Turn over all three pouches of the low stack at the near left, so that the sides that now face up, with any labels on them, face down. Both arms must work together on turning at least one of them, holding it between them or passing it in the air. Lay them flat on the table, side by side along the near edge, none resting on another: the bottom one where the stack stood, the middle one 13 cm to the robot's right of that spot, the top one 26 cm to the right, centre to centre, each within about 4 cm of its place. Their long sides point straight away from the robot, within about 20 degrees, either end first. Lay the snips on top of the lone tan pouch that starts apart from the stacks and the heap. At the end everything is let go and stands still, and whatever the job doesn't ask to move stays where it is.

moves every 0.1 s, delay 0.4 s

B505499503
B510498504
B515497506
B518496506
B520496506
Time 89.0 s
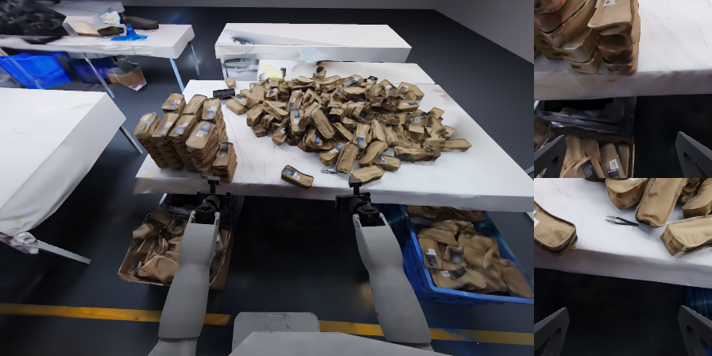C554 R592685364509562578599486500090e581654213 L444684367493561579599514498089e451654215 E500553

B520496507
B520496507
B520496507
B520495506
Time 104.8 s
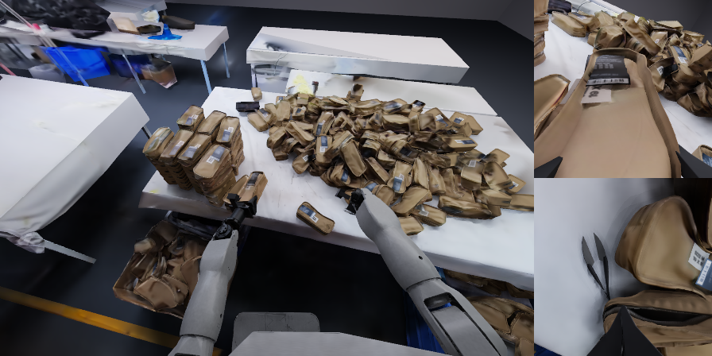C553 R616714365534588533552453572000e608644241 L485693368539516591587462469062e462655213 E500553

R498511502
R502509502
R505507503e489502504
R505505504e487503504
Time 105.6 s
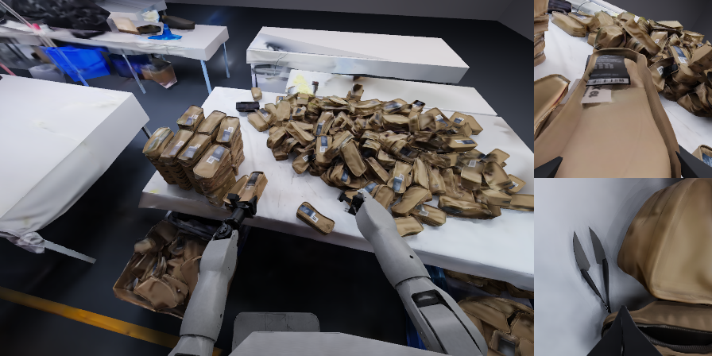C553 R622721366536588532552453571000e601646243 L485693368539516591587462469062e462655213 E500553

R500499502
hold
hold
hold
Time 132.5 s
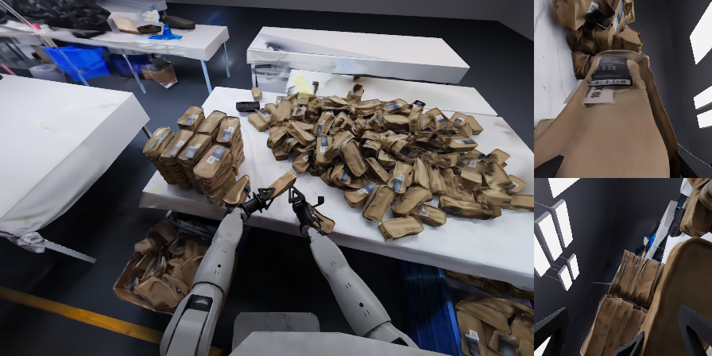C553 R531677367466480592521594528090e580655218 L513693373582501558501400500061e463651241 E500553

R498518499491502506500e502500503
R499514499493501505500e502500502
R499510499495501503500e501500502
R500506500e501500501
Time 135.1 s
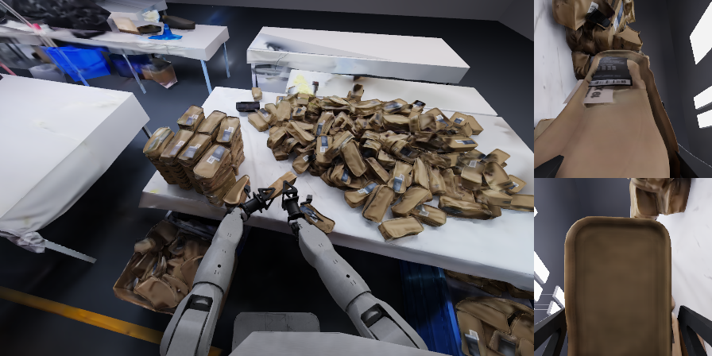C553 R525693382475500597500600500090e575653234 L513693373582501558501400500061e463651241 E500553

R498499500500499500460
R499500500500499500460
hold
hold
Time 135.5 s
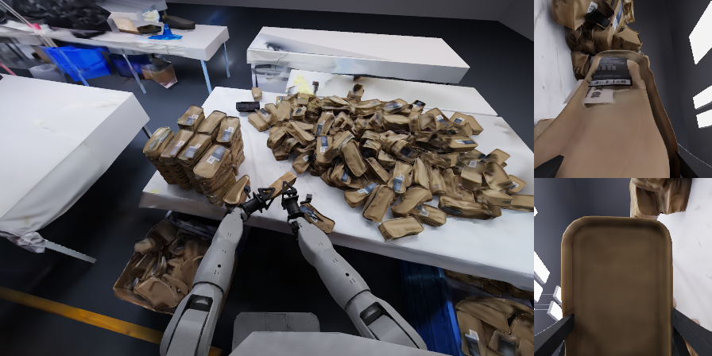C553 R525693382474500597500600500069e574652235 L513693373582500558500400500061e463651241 E500553

hold
hold
L500500500500500500530
L500500500500500500530
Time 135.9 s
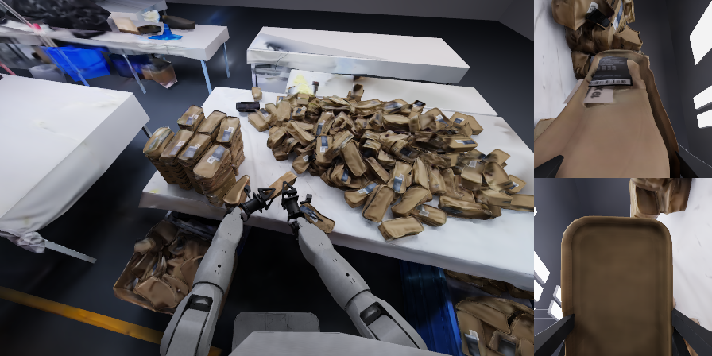C553 R525693382474500597500600500069e574652235 L513693373582501557500400501061e463651241 E500553

L500500500500500500525
L500500500500500500507
hold
hold
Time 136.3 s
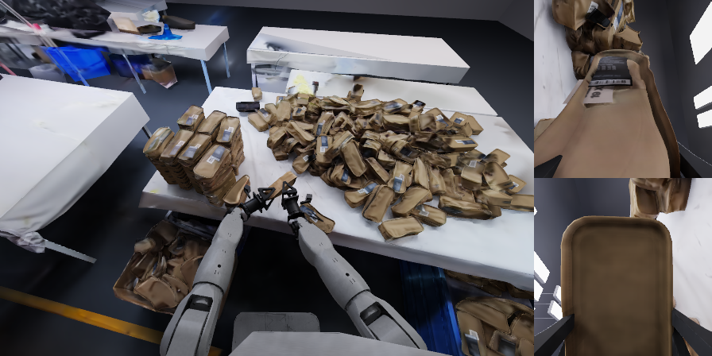C553 R524693382473500596500600500069e574652235 L513693373582501557500400501074e463651241 E500553

hold
L489500489
L478500479
L474503476
R501503500498500497490 L470508473e468504473
R501504500496499493490 L472506472e463502473
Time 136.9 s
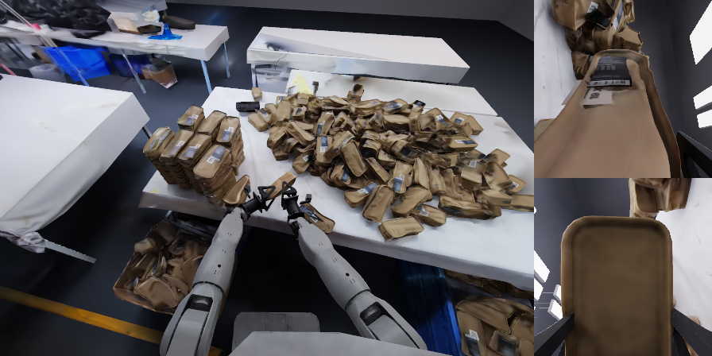C553 R524693382473500596499600500069e574652235 L513692373582500557500400500089e462651240 E500553

R501504500496497491490 L468503472
R503501501498498495490 L476503482
R504502501497498492490 L477507484504498506500
R502506501494496488490 L475508482507497510500e465496480
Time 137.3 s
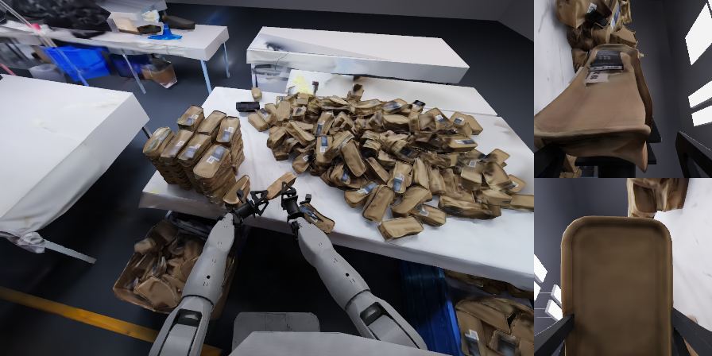C553 R523694382473503596502600498069e575652235 L505692365582499558499400500089e456653232 E500553

R501501501497497491490 L481504486506498508500e467495486
R504500503497497491490 L476509491506497511500
R502505502494496487490 L476510497509496514500
R502506502493495485490 L481508497511496515500
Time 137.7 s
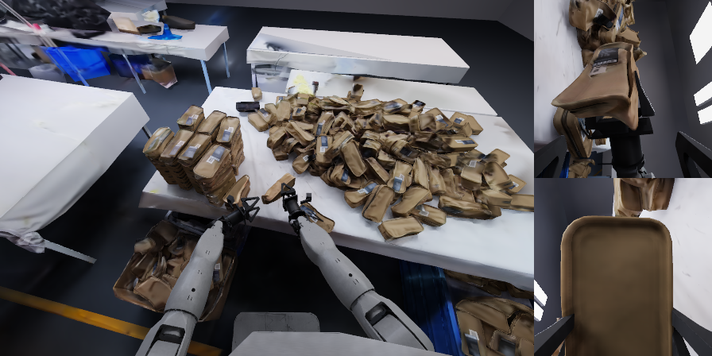C553 R524697381470514594514599490069e579652236 L495693358580501559504400496089e446653225 E500553

R503504503493495485490 L482509497511496515500
R503505502493495485490 L482511495510496515500
R503504503493494485490 L481511495510496515500
R501505502493494485490 L480510495511496515500
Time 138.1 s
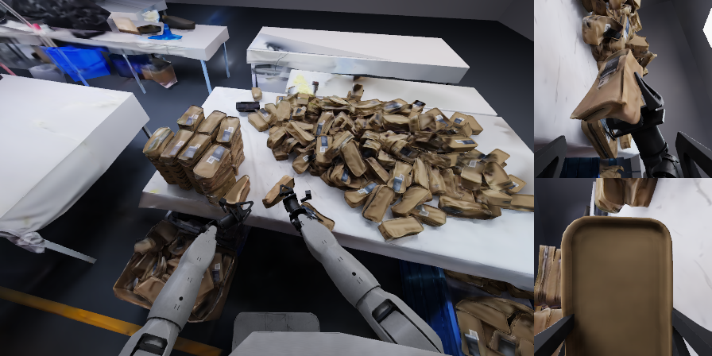C553 R524701381469527591531593482069e584651238 L486695356577507564522403485089e436651220 E500553

R502505503493495485490 L481511495511496515500
R502504503494495485490 L481510495510496515500
R501504503493494485490 L481510496510496515500
R502505503493495485490 L481510496510496515500
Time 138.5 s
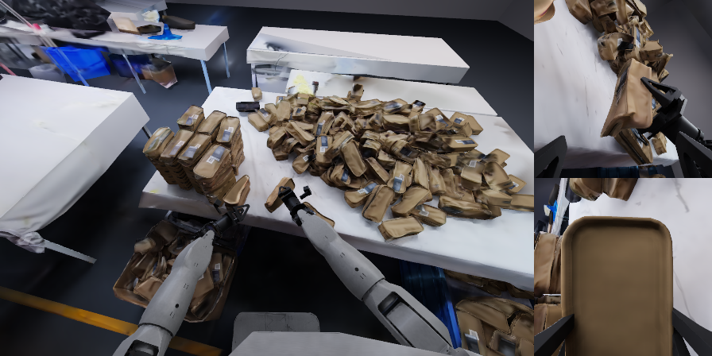C553 R525705381471545584552582474069e589649242 L479699356570512570543414473089e432650217 E500553

R503505504493495485490 L481511496510496515500
R502505504493495485490 L481511496510496515500
R502507502492495485490 L480512495510495515500
R502507503492495485490 L480512495510495515500
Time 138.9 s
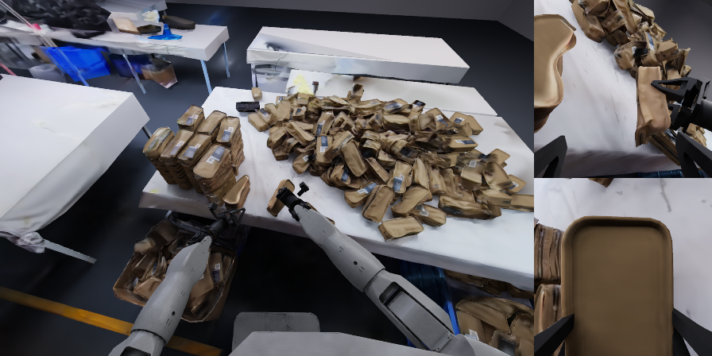C553 R525709380476560576570565470069e591647248 L472702355563514576561430463089e429649214 E500553

R500506503493495485490 L481512495510496515500
R498505503493495485490 L481512495510496515500
R498506502492494486490 L480511496510495515500
R498506503492494486490 L481512498510496515500
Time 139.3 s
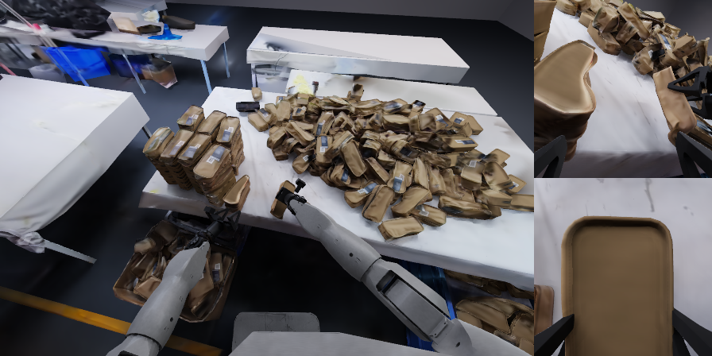C553 R527712380486573567584544469069e590644255 L464704355554514583577452458089e427649213 E500553

R500506504493495486490 L484512499509496515500
R499503503496497491490 L490508500505497509500e504502501
R497500502498498495490 L498503505503499505500
R498500501498499496490 L503501509502500504500
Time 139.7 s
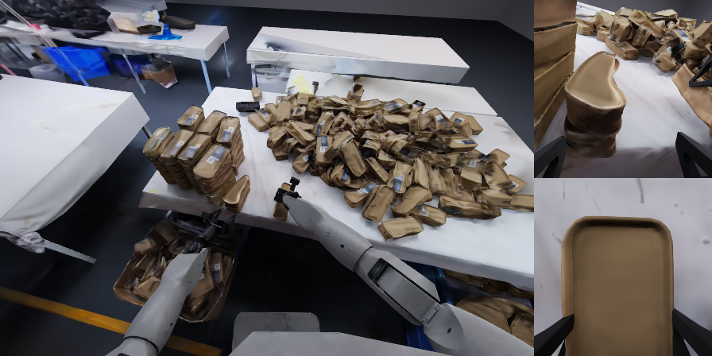C553 R528716380498582557593522472069e586641262 L457708354546511588587477457089e426648212 E500553

R500502500498499496490 L504502510502500504500
R500502500498499497490 L503502509501500503500
R499501501498498497490 L502503507501499503500
R498500501499498497490e491501500 L503504507501499504500
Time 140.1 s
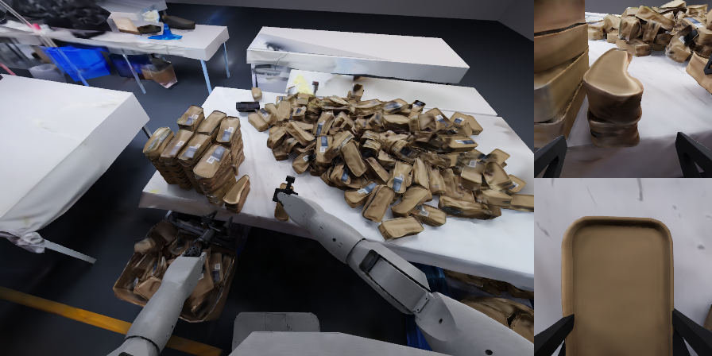C553 R527718381506585552596509474069e582639266 L453711354542511590591491459089e427648212 E500553

R499500501499499497490e490502499 L504504507501500503500
R498502498 L503502505
R497503497 L501500503
R499502498
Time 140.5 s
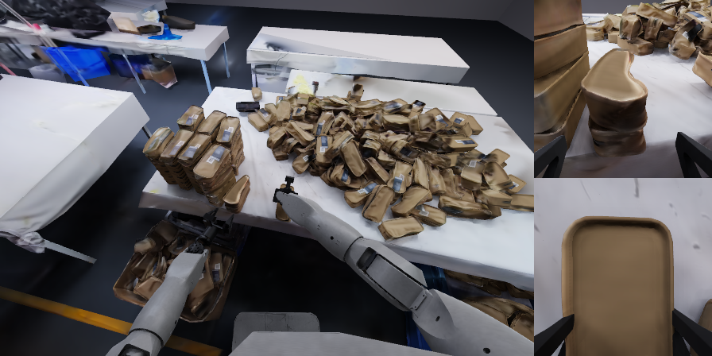C553 R528719381509586550597504476069e581639268 L454712358541512590591497459089e428649215 E500553

R500502499
hold
hold
hold
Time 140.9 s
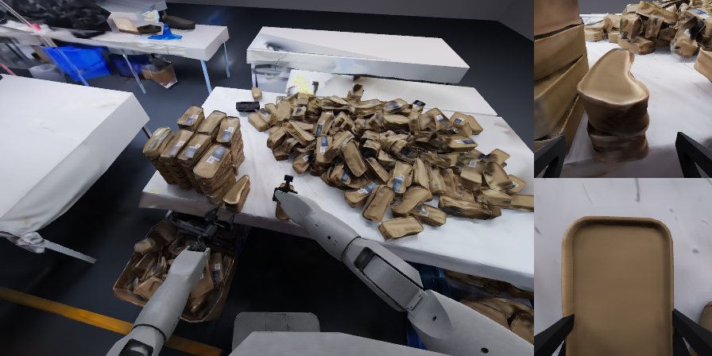C553 R528718381510586550597502476069e579639268 L455713359541512590591499459089e429649217 E500553

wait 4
R500505499500500499490 L503503511500500501500
R500510499499499499490 L506507522
R500510500 L510504531
R500508501 L512497534
R500504503 L512496530
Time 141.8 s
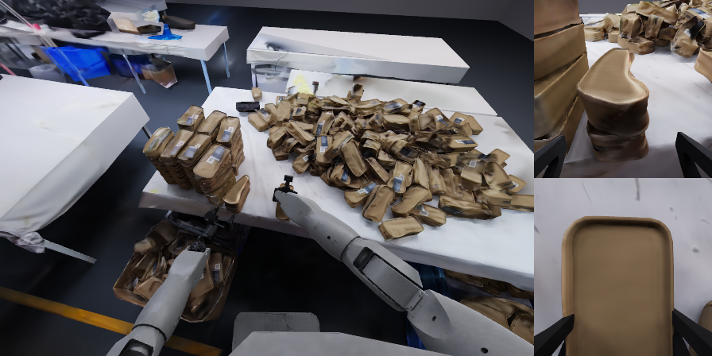C553 R528719381511586549597502476069e578639268 L455714359541512590591499459089e429649219 E500553

R499502503 L511498525
R499502503 L509500520
R499503502 L508500517
R500502502501500500517e494501498 L505499511500500501460
